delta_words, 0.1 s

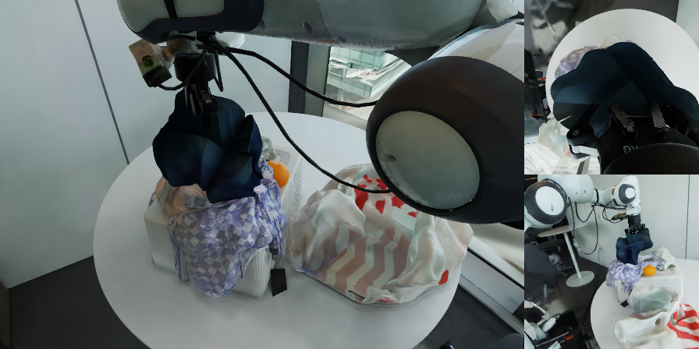R -120 385 604, 0 100 -1, -41 1 91, 59. Camera 706, 0 64 77, 100 0 0

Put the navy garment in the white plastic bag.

R right 2 up 12 away 6 tipaway 1 cw 1 close 37
